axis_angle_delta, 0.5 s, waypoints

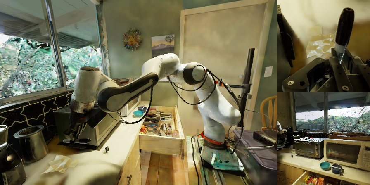R 659 444 203, 38 7 -92, -21 98 -1, 18. Camera 203 761 515, 36 -91 -22, -93 -36 -5

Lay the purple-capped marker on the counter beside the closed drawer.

position: -1.3 3.2 -13.4; rotation: 0.25 -0.37 0.90 2.9; gripper: 0.0
